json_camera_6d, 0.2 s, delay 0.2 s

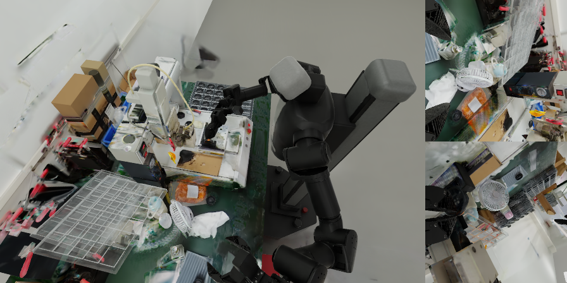R -28 -21 1166, -45 81 -37, -49 -57 -66, 5. L 11 375 754, -62 -10 78, 65 -63 43, 92. Camera 1201, 0 -56 -83
{"right": {"position": [-0.028, -0.021, 1.166], "rotation": [0.750, 0.113, -0.652, -0.489, -0.569, -0.661], "gripper": 0.005}, "left": {"position": [0.011, 0.375, 0.754], "rotation": [-0.443, -0.771, -0.457, 0.647, -0.628, 0.432], "gripper": 0.092}}

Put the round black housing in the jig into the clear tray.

{"right": {"position": [-0.008, -0.089, 1.176], "rotation": [0.684, 0.236, -0.690, -0.565, -0.426, -0.706], "gripper": 0.000}, "left": {"position": [0.011, 0.375, 0.754], "rotation": [-0.443, -0.771, -0.457, 0.647, -0.628, 0.432], "gripper": 0.092}}
